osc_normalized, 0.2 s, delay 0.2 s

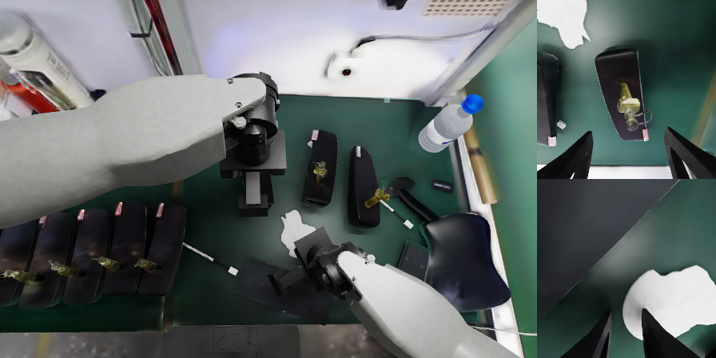R 381 -215 15, 17 8 -98, 88 44 18, 25. L 524 -96 171, 0 1 -100, -1 100 1, 59. Camera 328 -104 713, 31 -3 -95, -2 -100 3

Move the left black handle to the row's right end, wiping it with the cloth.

[0.000, 0.000, 0.000, 0.001, 0.005, 0.002, 0.64, 0.000, 0.000, 0.000, 0.000, 0.000, 0.000, -0.34]
